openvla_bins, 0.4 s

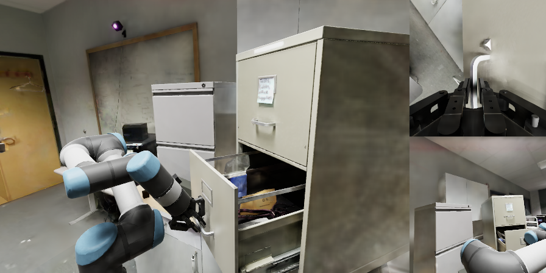R -19 281 655, 49 74 46, 77 -62 17, 15. Camera 650, -4 -97 -23

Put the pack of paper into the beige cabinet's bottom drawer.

116 112 119 128 127 128 65
